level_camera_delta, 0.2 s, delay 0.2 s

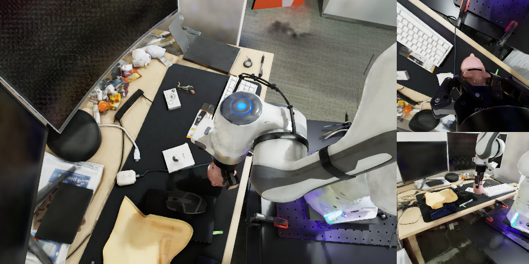R 70 712 240, 0 100 0, 28 0 -96, 71. Camera 839, 0 89 46, 100 0 0

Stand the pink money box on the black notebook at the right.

R498502531500505500460
